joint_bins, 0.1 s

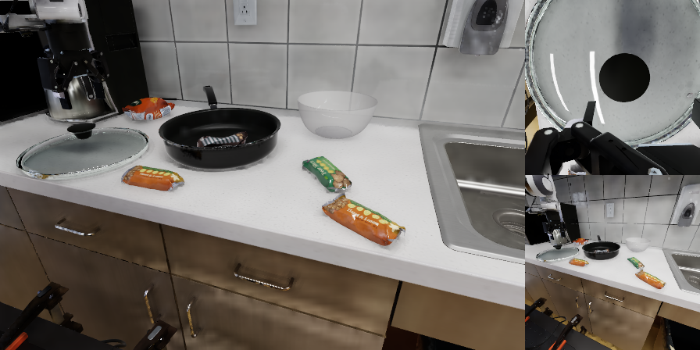R joints 27 12 -1 -116 3 129 113, 527 265 115, 0 4 -100, 100 -1 0, 87. Camera 9 -336 293, 83 30 -47, 33 -94 -2

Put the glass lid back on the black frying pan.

129 129 129 128 129 128 131 255
